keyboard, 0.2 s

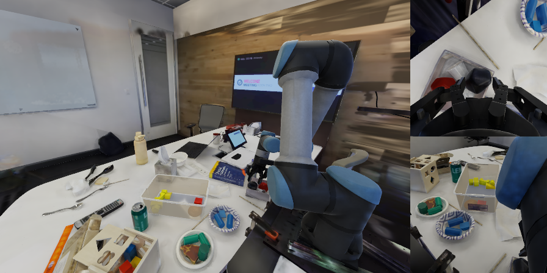R 312 548 756, -20 96 -20, -98 -21 -5, 54. Camera 645, 1 34 94, 100 -3 0

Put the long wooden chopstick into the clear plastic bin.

> r10 x40
